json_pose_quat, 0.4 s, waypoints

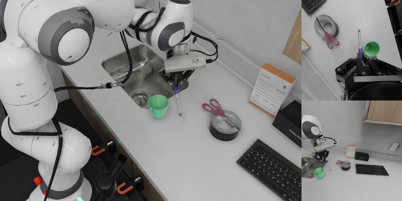R 503 51 141, -5 -9 -100, -88 47 0, 15. Camera -50 -527 968, 40 53 -75, 79 -61 -1
{"arm": {"position": [0.503, 0.051, 0.141], "rotation": [0.044, 0.513, -0.857, 0.024], "gripper": 0.015}}

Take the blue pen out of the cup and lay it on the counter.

{"arm": {"position": [0.548, 0.015, 0.089], "rotation": [0.215, 0.487, -0.837, 0.126], "gripper": 0.000}}
